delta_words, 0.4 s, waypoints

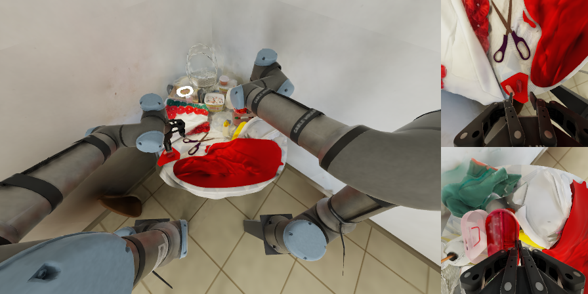R 176 595 537, 0 100 7, 6 7 -100, 5. L -257 655 333, -11 99 -4, 38 0 -93, 44. Camera 762, 2 89 46, 100 -3 0

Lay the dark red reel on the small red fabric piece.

R right 1 down 22 away 7 close 5 L right 0 tipaway 0 open 1
